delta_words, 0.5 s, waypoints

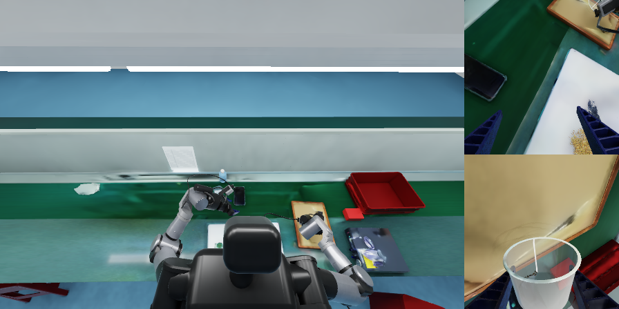R 570 1161 426, 49 78 38, 12 -50 86, 65. L 21 1025 468, 71 68 20, 48 -25 -84, 90. Camera 1230, 1 76 64, 100 -1 0

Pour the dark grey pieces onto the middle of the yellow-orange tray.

R left 17 up 2 away 6 tipnear 5 ccw 11 tipright 17 close 2 L right 0 open 1
